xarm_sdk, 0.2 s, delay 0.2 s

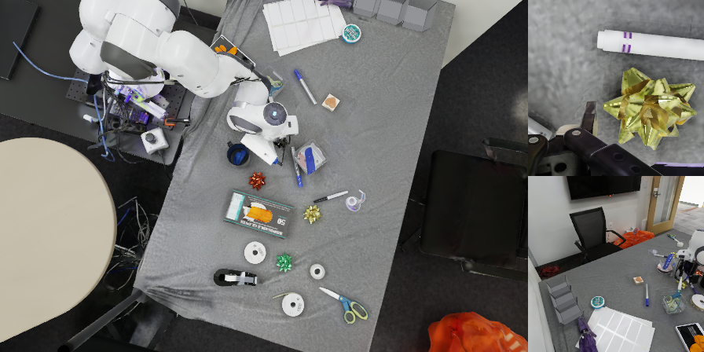R 528 -78 34, -3 0 -100, -92 38 3, 88. Camera 601 -371 1312, -4 12 -99, 96 30 0
arm.set_servo_cartesian([527.8, -77.8, 34.5, 178.3, -0.5, -112.3])
arm.set_gripper_position(850)

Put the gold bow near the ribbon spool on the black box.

arm.set_servo_cartesian([533.7, -77.0, 18.2, 179.7, 0.0, -112.5])
arm.set_gripper_position(847)
